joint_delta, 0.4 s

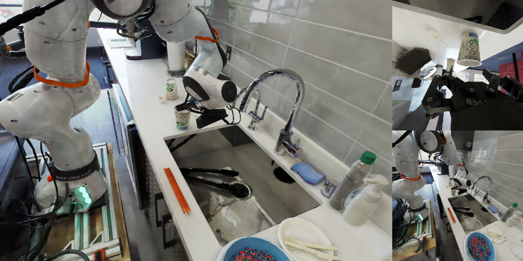R joints -42 21 52 -136 60 131 -146, 448 248 316, -11 83 -55, -98 -19 -10, 88. Camera 125 -607 806, 33 75 -57, 93 -37 5

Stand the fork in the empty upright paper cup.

R698443470590091606850499
